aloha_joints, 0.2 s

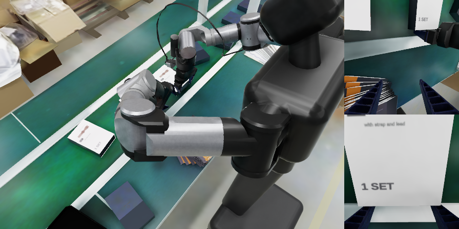R joints -72 -28 64 -56 -69 77 -48, 454 -119 21, 7 0 -100, 1 -100 0, 85. L joints -86 63 -91 -91 -54 -42 -121, 396 62 141, 3 -57 -82, 5 -82 58, 60. Camera -26 560 977, 36 -44 -82, -77 -64 0
[-1.493, 1.095, -1.595, -1.597, -0.934, -0.730, -2.113, 0.58, -1.261, -0.491, 1.111, -0.975, -1.206, 1.338, -0.836, 0.83]

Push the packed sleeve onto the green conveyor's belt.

[-1.493, 1.095, -1.595, -1.597, -0.934, -0.730, -2.113, 0.58, -1.246, -0.537, 1.114, -1.090, -1.201, 1.360, -0.772, 0.82]
